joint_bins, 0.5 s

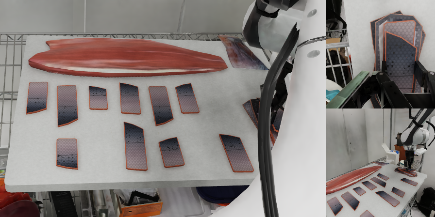R joints -16 48 -10 -93 9 139 -29, 613 -284 74, -4 -1 -100, 2 100 -1, 44. Camera -126 180 744, 74 -18 -64, -13 -98 13

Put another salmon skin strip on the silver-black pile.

128 128 128 128 128 128 129 12
